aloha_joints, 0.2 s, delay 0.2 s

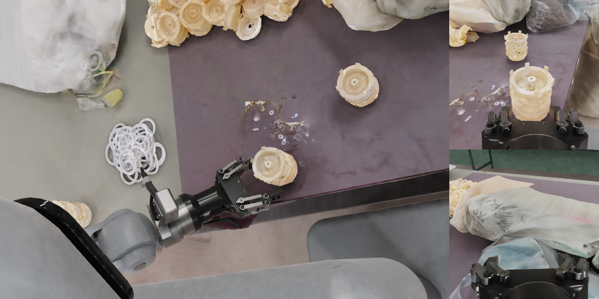R joints -132 53 109 122 50 -34 -52, 293 -454 224, 75 29 -59, 35 -94 -2, 88. L joints 146 9 -58 -129 -46 -7 1, 265 96 23, 33 -74 -58, -91 -41 1, 58. Camera 79 -221 848, 26 44 -86, -12 -87 -48
[2.540, 0.151, -1.010, -2.245, -0.806, -0.122, 0.025, 0.67, -2.301, 0.926, 1.902, 2.129, 0.872, -0.589, -0.903, 1.00]

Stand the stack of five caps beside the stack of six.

[2.460, 0.034, -1.032, -2.307, -0.800, -0.032, 0.119, 0.61, -2.301, 0.926, 1.902, 2.129, 0.872, -0.589, -0.903, 1.00]
